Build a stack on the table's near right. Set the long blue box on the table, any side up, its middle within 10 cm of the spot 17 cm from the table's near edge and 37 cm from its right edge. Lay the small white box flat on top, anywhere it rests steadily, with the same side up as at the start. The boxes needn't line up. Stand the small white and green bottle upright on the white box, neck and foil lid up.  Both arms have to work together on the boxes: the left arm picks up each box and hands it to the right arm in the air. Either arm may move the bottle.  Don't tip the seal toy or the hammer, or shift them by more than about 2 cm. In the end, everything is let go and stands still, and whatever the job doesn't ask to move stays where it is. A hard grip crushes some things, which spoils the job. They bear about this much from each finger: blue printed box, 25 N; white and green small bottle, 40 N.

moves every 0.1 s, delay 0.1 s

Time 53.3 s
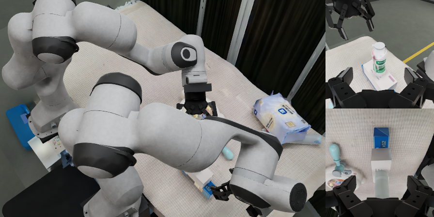C557 R550749344462582543424499435085e475631331 L532738383506553416400500493085e427643417

hold
hold
hold
hold
hold
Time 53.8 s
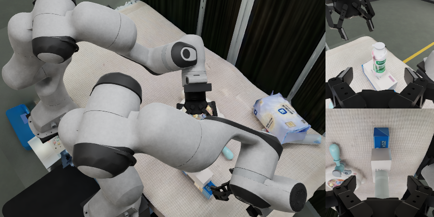C557 R550749344462582543424499435085e475631331 L532738383506553416400500493085e427643417

hold
hold
hold
hold
hold
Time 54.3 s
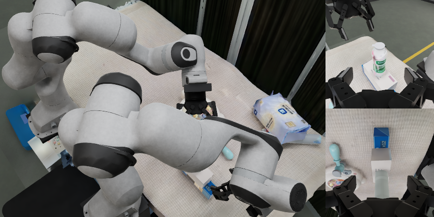C557 R550749344462582543424499435085e475631331 L532738383506553416400500493085e427643417

done
